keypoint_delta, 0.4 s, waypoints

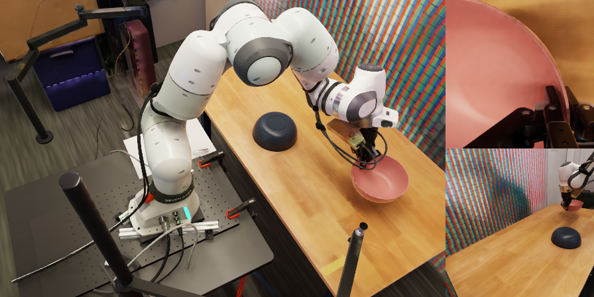R 460 993 717, 15 95 -27, -38 31 87, 5. Camera 1079, 0 79 62, 100 0 0

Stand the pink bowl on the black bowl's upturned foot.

R389473599492503502495500493
